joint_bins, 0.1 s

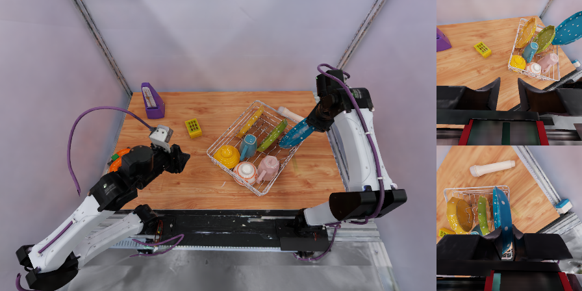R joints 4 87 102 -78 21 41, 315 -325 277, 45 -33 -83, -65 -76 -5, 18. L joints -44 37 49 -34 -13 -17, 201 154 264, 80 -46 -37, -42 -89 20, 43. Camera -113 11 855, 51 3 -86, 2 -100 -2

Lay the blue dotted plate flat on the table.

124 125 134 122 122 123 0 121 130 131 127 125 132 118
